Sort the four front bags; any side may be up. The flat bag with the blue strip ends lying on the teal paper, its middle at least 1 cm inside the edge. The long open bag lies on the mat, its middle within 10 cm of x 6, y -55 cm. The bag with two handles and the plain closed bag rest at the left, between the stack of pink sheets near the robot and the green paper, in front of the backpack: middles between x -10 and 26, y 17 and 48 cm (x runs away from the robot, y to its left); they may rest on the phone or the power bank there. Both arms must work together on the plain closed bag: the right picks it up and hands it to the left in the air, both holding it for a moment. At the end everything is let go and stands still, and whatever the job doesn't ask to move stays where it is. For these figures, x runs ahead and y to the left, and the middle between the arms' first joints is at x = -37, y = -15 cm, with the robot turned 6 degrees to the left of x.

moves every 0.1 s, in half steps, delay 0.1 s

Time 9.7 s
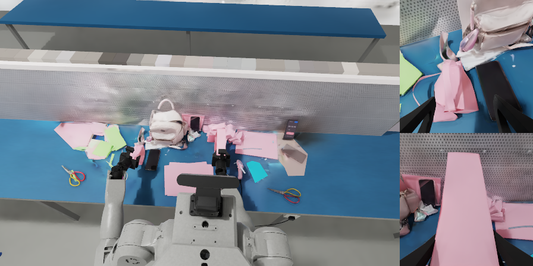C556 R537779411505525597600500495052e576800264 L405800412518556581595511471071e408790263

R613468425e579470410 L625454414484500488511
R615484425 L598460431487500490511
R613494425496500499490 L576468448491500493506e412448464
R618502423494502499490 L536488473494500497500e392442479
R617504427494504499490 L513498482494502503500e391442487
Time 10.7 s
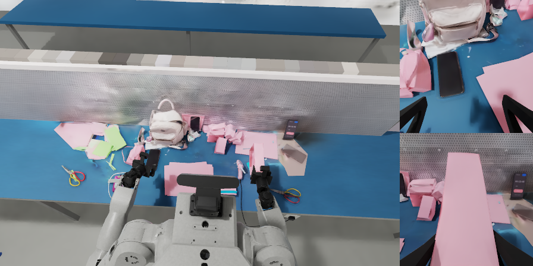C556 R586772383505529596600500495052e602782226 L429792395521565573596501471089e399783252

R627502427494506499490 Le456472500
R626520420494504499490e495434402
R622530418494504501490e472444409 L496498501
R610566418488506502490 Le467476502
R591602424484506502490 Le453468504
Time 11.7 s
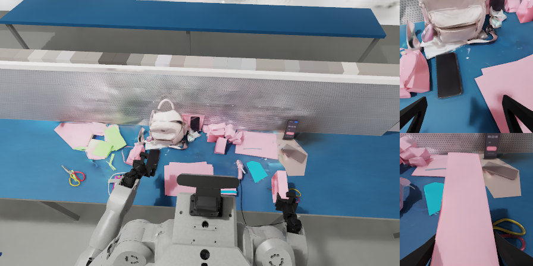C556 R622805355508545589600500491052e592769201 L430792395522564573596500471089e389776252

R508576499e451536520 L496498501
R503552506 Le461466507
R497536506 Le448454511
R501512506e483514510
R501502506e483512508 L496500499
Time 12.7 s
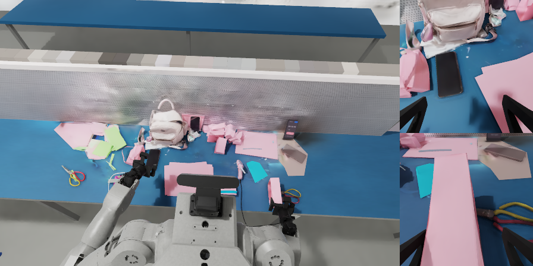C556 R623820354508546589600500491089e584774204 L429792395522565573596500471089e379768254

hold
hold
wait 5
R498470498
R499440494
R489406505504498499500e479500493
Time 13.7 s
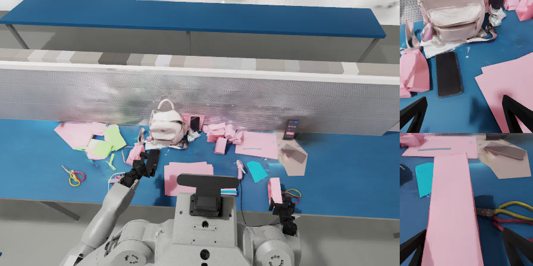C556 R623818354508547588600500491089e584775205 L429792395522565573596500471089e379768254

R479396509504496499500e474508500
R453400534504494501500
R431398559508490501500
R408424580506492501500e487554565
R399452589500498498500e472564583
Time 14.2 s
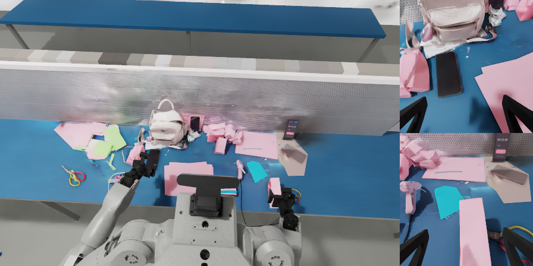C556 R613795361504544590600500495089e581778208 L429792395522565573596500471089e379768254

R386478593
R384486593500502502500
R393488590500504500500
R391490590498502500500
R391492590498502502500e456546603
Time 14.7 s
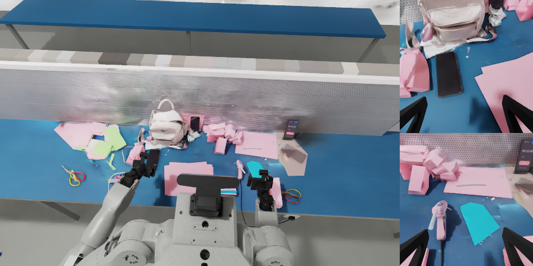C556 R585791382505546588600499495089e573792229 L429792395522565573596500471089e379768254

R393490590
R392492592500502500500
R390494592498502502500
R394510594498502502500
R398524597498502502500
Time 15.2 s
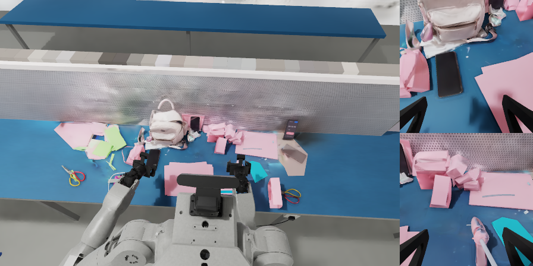C556 R558792403506549587600499494089e559800253 L429792395522565573596500471089e379768254

R419558592494508501500e449504590
R431580589492514503500e454500585
R448600584490514503500
R461612577490514503500
R474594559492512503500
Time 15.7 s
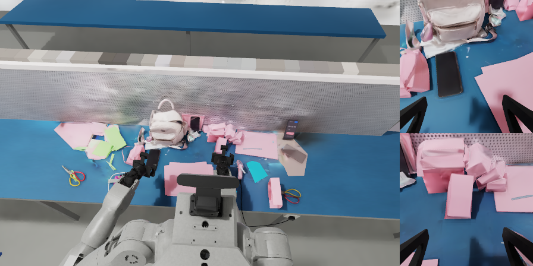C556 R540810424513555583599499485089e547801273 L429792395522565573596500471089e379768254

R478572545494510501500e509498552
R489532525e526502530
R504506515
R516496504
R504500499
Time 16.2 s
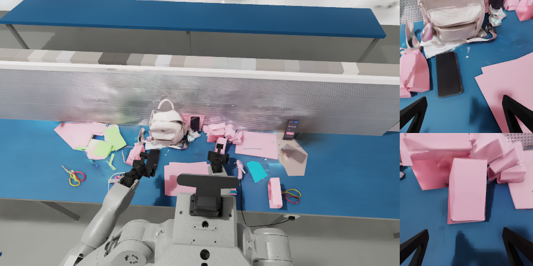C556 R537822432517558579598499480089e546800282 L429792395522565573596500471089e379768254

hold
hold
R502520527
R507540553
R507550566e533496567
R509536568e537494570
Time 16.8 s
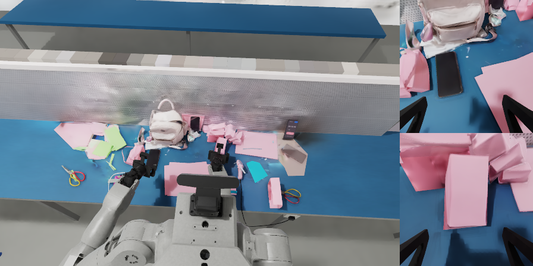C556 R537828436518559579598499479089e546800286 L429792395522565573596500471089e379768254

R520530561
R521528555
R510518532500500502460
R500508512500500502460e512498514
R498498502502500502460e512500504
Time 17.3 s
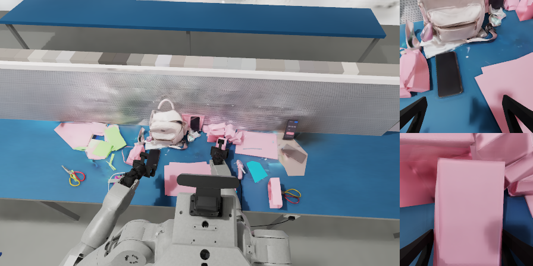C556 R541835448518558579598498478073e551798298 L429792395522565573596500471089e379768254

R498498500500498500460
R502502498500500500460
R502502500500500500460
R496478485
R494454473
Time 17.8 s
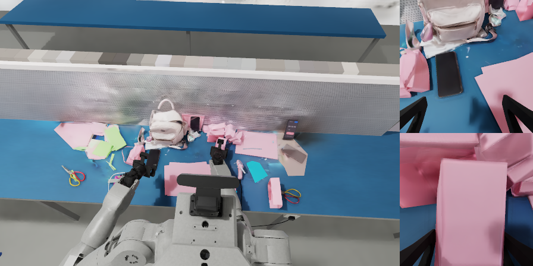C556 R540834448518558580598499479071e552798298 L429792395522565573596500471089e379768254

R486420452
R479410433e507512447
R479418433e511510451
R475432446
R492464471
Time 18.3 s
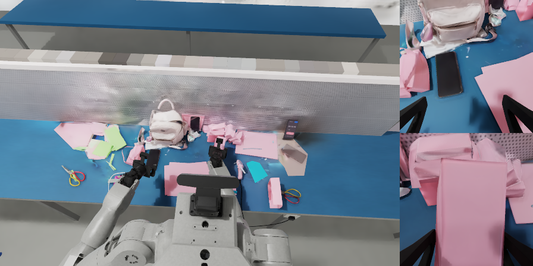C556 R535813437517556581598500479071e553800290 L429792395522565573596500471089e379768254

R502494488
R501508496
R501506496
R501504496
R500506498
R500504498
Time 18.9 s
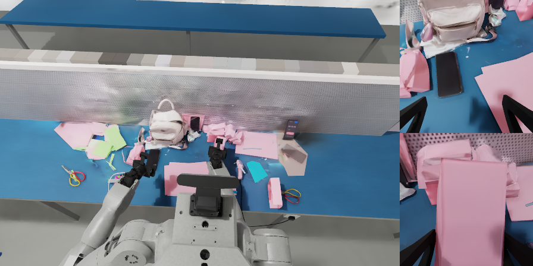C556 R535810434517556581598500479071e552800288 L429792395522565573596500471089e379768254

hold
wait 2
R491492493501494508490 L512496502499502490500
R482484485502486516490 L524494503501506480500
R464470469504474531490 L544486506501510464500e487488508
R457460460504468541490e563506466 L555482508500512454500e486490512
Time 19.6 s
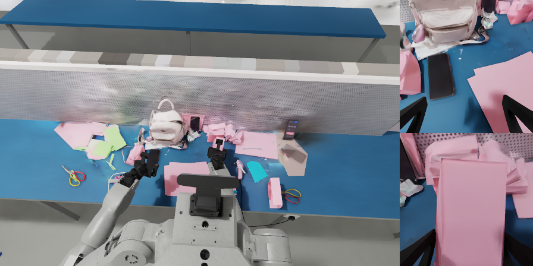C556 R532809432507558581599508486071e554801285 L434791395531562572594491468089e379768254

R456454452504466545490e573506466 L559478510501516452500
R460454454506464543490 L561478510501516450500
R454454453506462543490 L565476513501514446500
R452456451506464545490 L565476513501514446500
R450456451506464545490e565496485 L565476513501514448500e533536525
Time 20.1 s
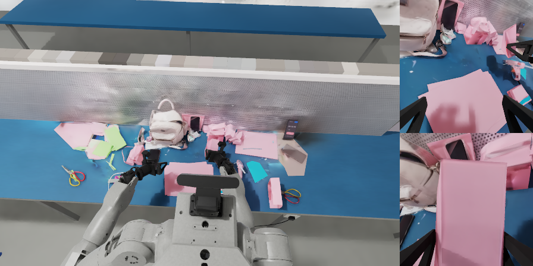C556 R518797420455545577584550520071e569801278 L451786396567538564573448455089e382772258

R450456451506464545490e572494492 L563474515501514448500e537538527
R460456456506464541490 L563472515501516446500
R458454456506464543490 L562470517501514446500
R449452457506464545490 L564472517501514446500
R450454455504464545490e546490516 L565472515501514446500
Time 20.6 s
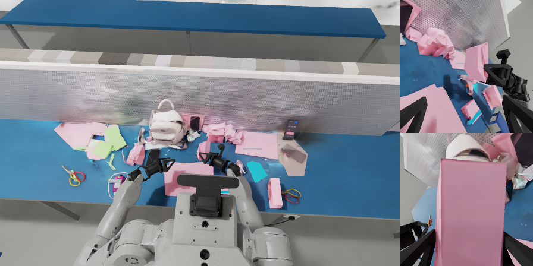C556 R505783408419514557545577546071e581800277 L468780397584502553535422448089e393781264

R451460457504464543490e549490527 L560472516501514448500
R459458460506464541490 L558472516501512448500
R476462481506476531490 L545478512501510462500e567538525
R478472487503484521490 L533484511502506474500
R483486492503492510490e514496516 L515490506500502488500
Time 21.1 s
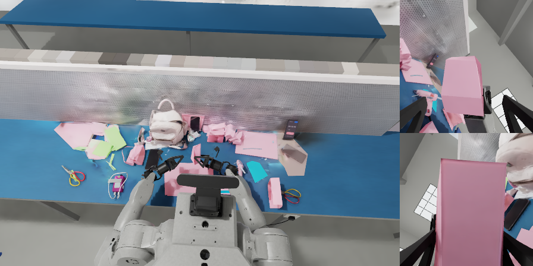C556 R496777399407487536509584554071e586799280 L480776399584471546501416446089e406790269

R492492499e516496512 L504492503
R499496504 L498496502
R505498505
R504496503
R500494502
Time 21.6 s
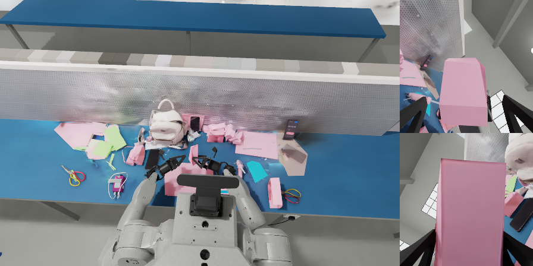C556 R493776397407484533505584554071e587799281 L482775400583468545497416446089e410792270

R500496502
R500496502
hold
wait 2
L518488517
L538476533
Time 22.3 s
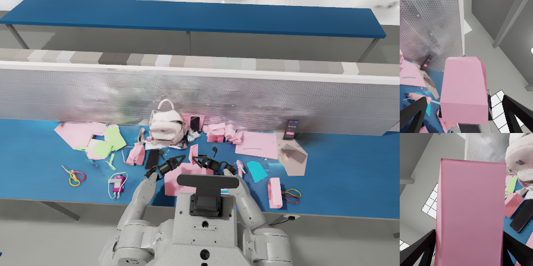C556 R494775398407484533504584555071e587799281 L482775400583468545497416446089e410792271

L549468541
L554468534
L549476527
L543480524
L526490514500500498460
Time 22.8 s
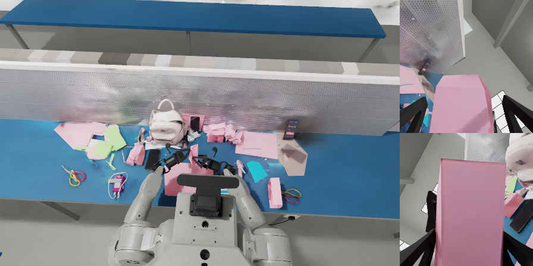C556 R494775398407484533504584555071e587799281 L492769408583468545498416446089e416795279

L511494506502500498460
L502502500500500500460
L502500500500502500460
L500502498500500500460
L500502498500500500460
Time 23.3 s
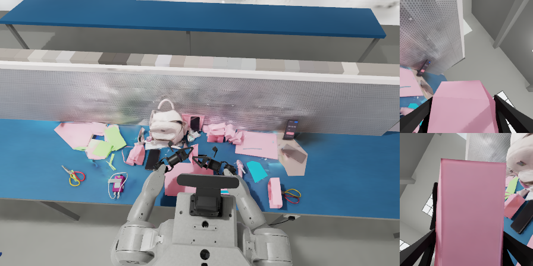C556 R494774398407483533504583555071e587799281 L494767410583468545497416446068e419796281

hold
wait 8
R500500500500500500521
R500500500500500500521
R500500500500500500519
hold
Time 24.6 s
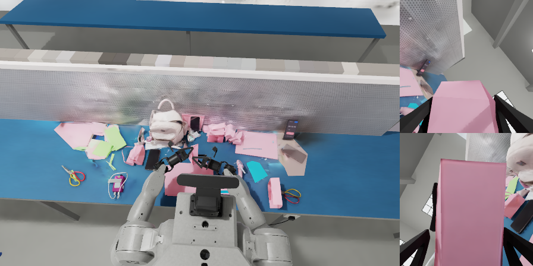C556 R494774398407483533504583555088e587798281 L495767409583468545497416446068e418796281

hold
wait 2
R530506490 L475510489
R557510480 L449522475
R576526474503498492500 L433540471496494516490
R575542466506496483500e598468477 L425558474489488533490
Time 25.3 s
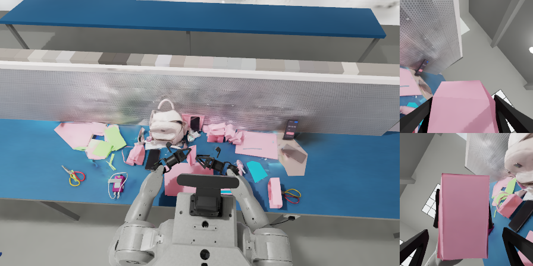C556 R500775397407483533504583556089e592797280 L490769407583468545497417445068e415794278

R563550466517490464500e617454502 L426560478485486548490
R555552465527484449500 L426556478486484555490
R553556467532480442500e623434531 L426560480486482559490
R556550473536480440500e616430536 L426560478484482558490
R556552473537480438500e608426535 L429564476484482558490e430450466
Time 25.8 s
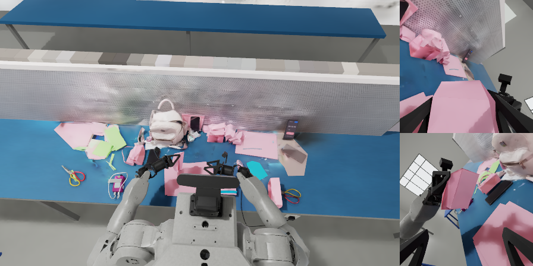C556 R513787389403508523522569569089e615787280 L470783404580510559541419458068e398786267

R556556471537478436500e599426530 L429562476484484558490e431448474
R556554471537478438500e585428526 L424560478484484560490
R556548475534480444500 L422556481486482559490
R550544477531482448500 L426554480486482557490
R546546474531482448500 L428558478484482556490e453458504
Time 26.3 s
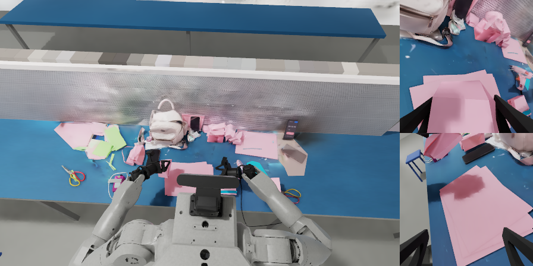C556 R525801382415550515534530589089e635772286 L450798400551554566583449478068e385776262

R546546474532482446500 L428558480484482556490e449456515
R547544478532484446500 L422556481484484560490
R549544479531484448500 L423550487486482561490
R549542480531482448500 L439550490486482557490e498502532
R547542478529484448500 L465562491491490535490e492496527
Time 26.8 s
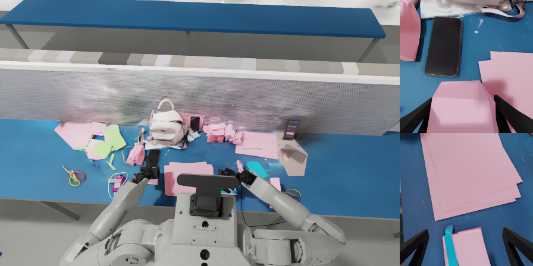C556 R536814375443579521523491597089e644761288 L431814394504579561600496499068e379770264

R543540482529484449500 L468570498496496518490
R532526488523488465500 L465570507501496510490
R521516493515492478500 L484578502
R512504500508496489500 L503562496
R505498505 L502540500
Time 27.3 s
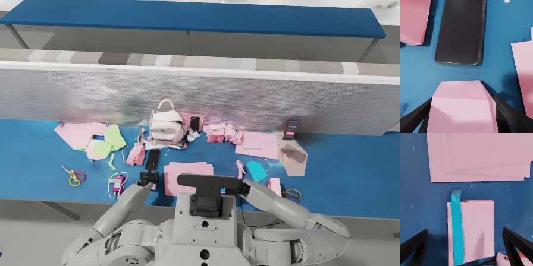C556 R544822370468589531506469595089e648756290 L425832392491581558599510501068e379770267

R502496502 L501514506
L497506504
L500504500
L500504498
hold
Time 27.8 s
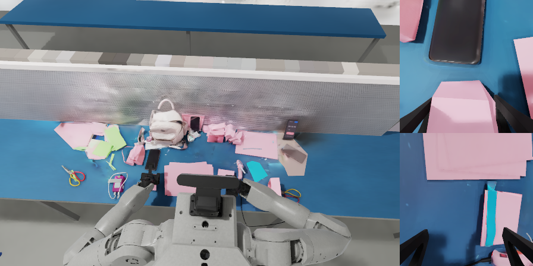C556 R544822371468589532505467594089e648756290 L425834393491581558600510501068e380771267

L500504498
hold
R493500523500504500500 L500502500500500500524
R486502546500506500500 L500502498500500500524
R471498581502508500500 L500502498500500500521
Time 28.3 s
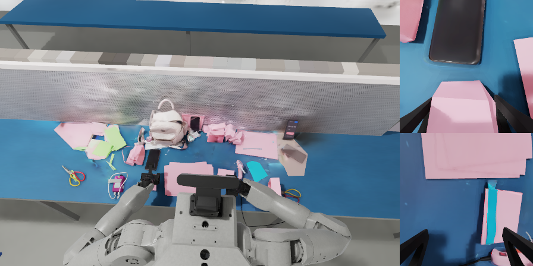C556 R544822373469589533506467594089e647756292 L425834393491581558599510502077e380771267

R462496604502510502500
R465494594502510502500 L500496502
R470494573502508502500
R483498536 L501474494
R494498511e486514502 L502450486e478478495
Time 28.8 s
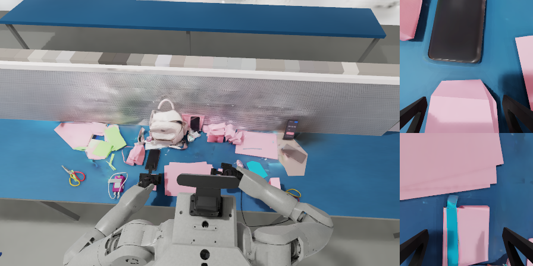C556 R538822392471589536513466593089e637764303 L426835393491581558600510502089e379771267

R500500500e493512493 L507428481502498498500e473472488
L499426476
R497506494 L500404474513492496500
R497506494 L506384473521486491500
R498504498 L508400471520486489500
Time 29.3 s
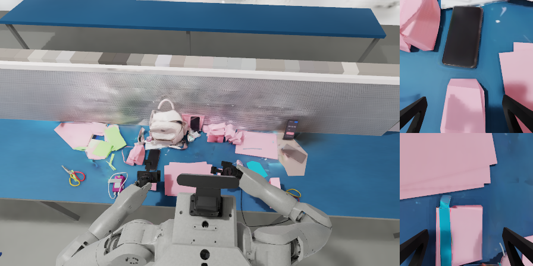C556 R538821393472589537514466593089e636765303 L426814390491576564600506507089e376767263

L510426473514490490500e523512449
L504466482507496495500e525516467
L504496488
L505508493
hold
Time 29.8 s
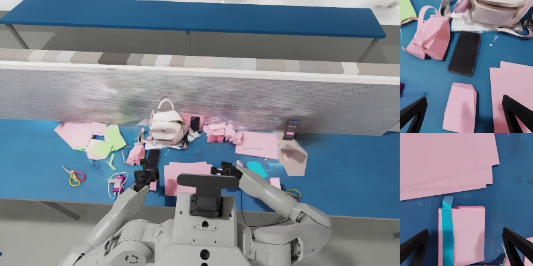C556 R538821393472589536514466593089e636766303 L427800387490570571599499514089e378767254

hold
hold
R498536498
R497572494500504500500
R498574498
R498558498
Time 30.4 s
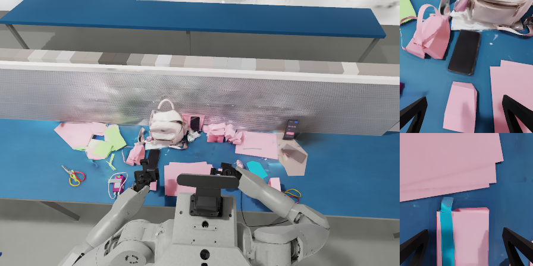C556 R538828393472589537515466593089e634768302 L427800387490570571599500514089e378767254

R504526529
R509508550
R507498551494500501500
R509500540484500502500e479504533
R507502525475500505500e479504533
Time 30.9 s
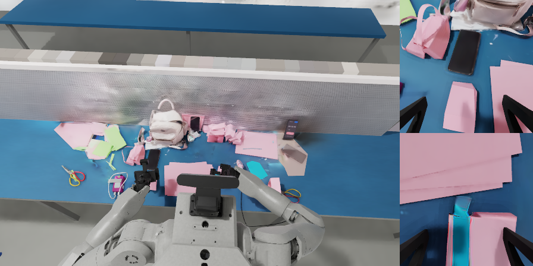C556 R538836397471591531514472595089e630771304 L427800387490570571599500514089e378767254

R504510517471502506500
R501512506469502506500
R501516504469502504500
R503516505482500502500
R504518501490500499500
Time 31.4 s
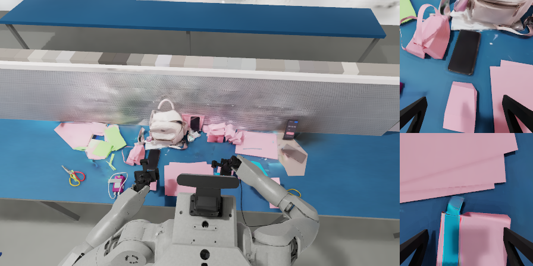C556 R538834401466593510516495599089e626770312 L427800386490570571599500514089e378767254

R503522492494500497460
R503520490496500497460
R502520484494500499460
R506526485496502497460
R511528493499502496460
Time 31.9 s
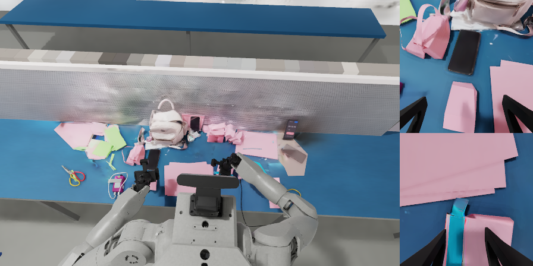C556 R537833401463593505515500599039e625770315 L427800386490570571599500514089e378767254

R516530498501502494469
R509516493498502498489
R505510495
R505510495
R505510495
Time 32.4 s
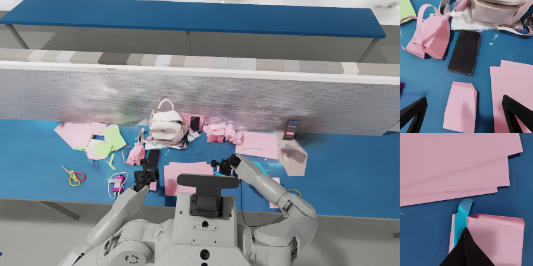C556 R537836401465593506515499599000e625770314 L427800386490570571599500514089e378767254

R497488495
R490466497
R470432498
R453404502
R452402510
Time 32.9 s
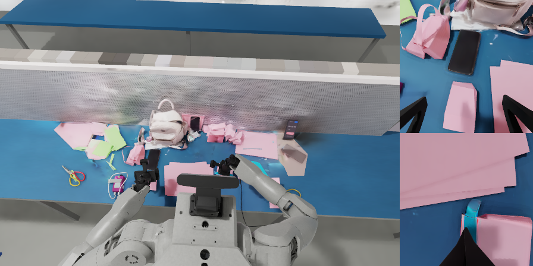C556 R535832397467594504517502598000e625770315 L427800386490570571599500514089e378767254

R460416513506498501500
R477452509e490500515
R491476509e491504505
R497494506
hold
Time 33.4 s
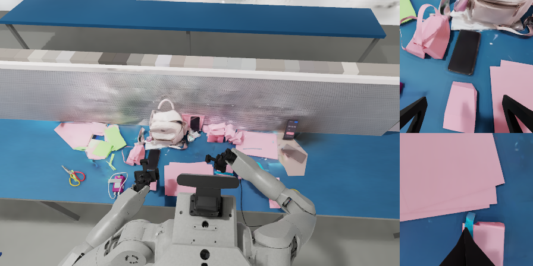C556 R528817400466594507516499599000e624768320 L427800386490570571599500514089e378767254

hold
R499496504
R499496504
R500496502
R510500503506500497540
R518504502513500496540
R532510502521502493540
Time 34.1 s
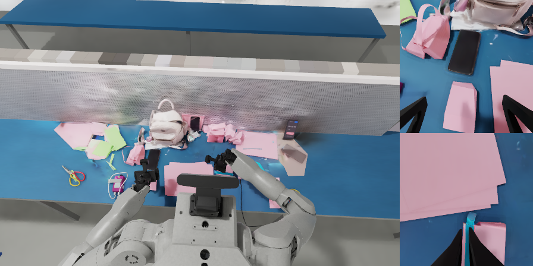C556 R529818400468594510516496599028e625768318 L427800386490570571599500514089e378767254

R545518498528504490540
R549520497530504488540
R549520495528502488534
R537514495519500491517
R527510498515500494506e507512461
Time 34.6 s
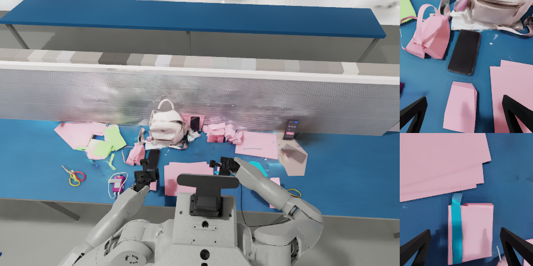C556 R539822400476592531517473595086e630769309 L427800386490570571599500514089e378767254

R514502502508500497500e498514473
R503504496
R491508489
R494500497
R496500497
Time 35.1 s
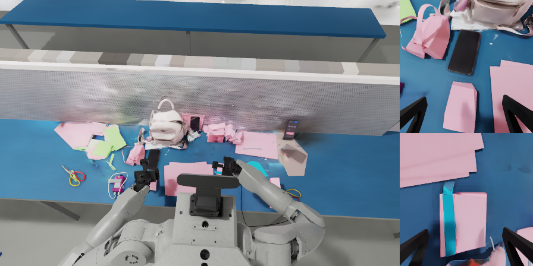C556 R543822402479591537517466593089e630770305 L427800386490570571599500514089e378767254

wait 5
R494530501500502500500
R487558504
R487564504
R497556504
R505528521e477520493
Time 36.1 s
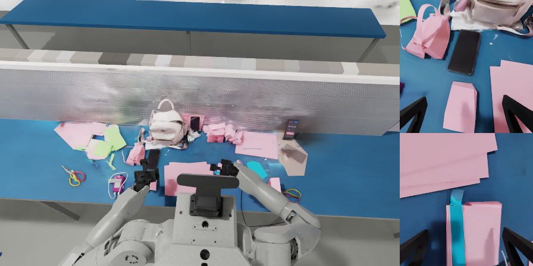C556 R540831401478591535517468593089e627774304 L427800386490570571599500514089e378767254

R508510531e478516499
R508502533500504502500
R504504527496502501500
R505504519488500502500
R505500521481500503500
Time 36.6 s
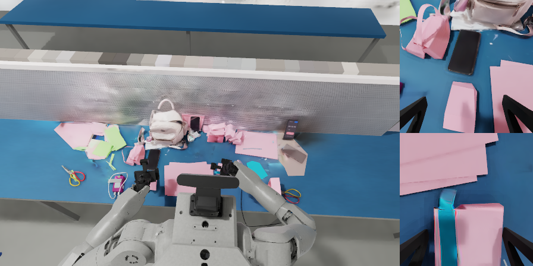C556 R541836405478592533518470594089e623777305 L427800386490570571599500514089e378767254

R505498521477502505500
R503500519475502507500e479500533
R502504512475502507500e478502529
R499506510477502507500
R501502510483500504500
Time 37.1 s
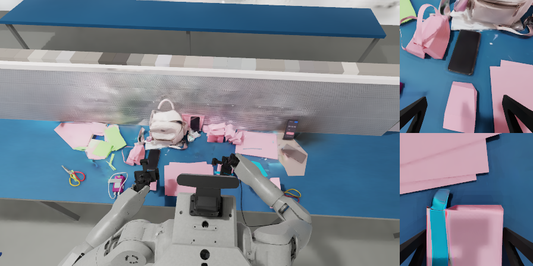C556 R542838406473596510520495598089e619776312 L427800386490570571599500514089e378767254

R502496512492500501500
R500494512
R501496506
R499498504
R499498504
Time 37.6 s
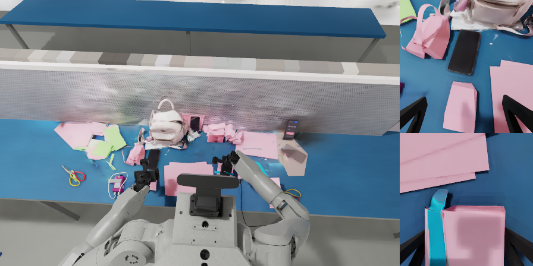C556 R542838407472596506520499598089e618776315 L427800386490570571599500514089e378767254

R501496504
R499496504
R501496504
R502498502
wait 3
R500500500500500500460
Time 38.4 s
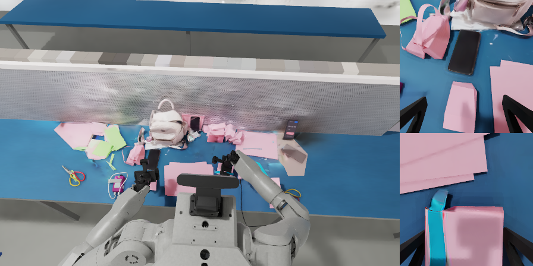C556 R542838408472596507520499598089e618775315 L427800386490570571599500514089e378767254

R500500500500500500460
R500500500500500500460
R500500500500500500460
R500500500500500500460
R494478497
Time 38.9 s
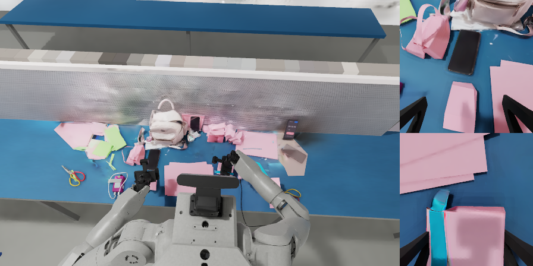C556 R542838408472596507520499598079e618775315 L427800386490570571599500514089e378767254

R487454494
R474420496
R465396503
R471402506
R477420509e495490522
